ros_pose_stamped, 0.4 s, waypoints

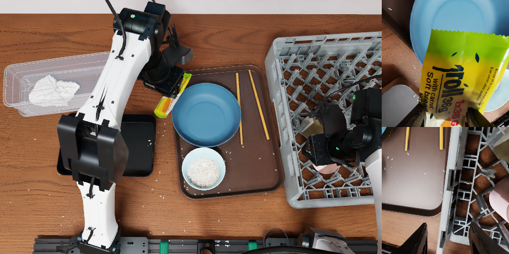R 231 -247 182, 21 22 -95, 19 -97 -18, 33. L 381 90 181, -10 -27 -96, -52 -81 29, 29. Camera 26 39 914, 34 0 -94, 0 -100 0
right_pose: {position: {x: 0.2309, y: -0.2470, z: 0.1824}, orientation: {x: -0.985, y: -0.083, z: -0.113, w: 0.100}}
right_gripper: {position: 0.0327}
left_pose: {position: {x: 0.3811, y: 0.0900, z: 0.1810}, orientation: {x: 0.951, y: -0.273, z: -0.011, w: 0.147}}
left_gripper: {position: 0.0293}

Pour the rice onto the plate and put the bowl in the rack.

right_pose: {position: {x: 0.2311, y: -0.2471, z: 0.1825}, orientation: {x: -0.985, y: -0.082, z: -0.113, w: 0.100}}
right_gripper: {position: 0.0319}
left_pose: {position: {x: 0.4189, y: 0.2248, z: 0.1927}, orientation: {x: 0.882, y: -0.470, z: 0.028, w: 0.035}}
left_gripper: {position: 0.0000}
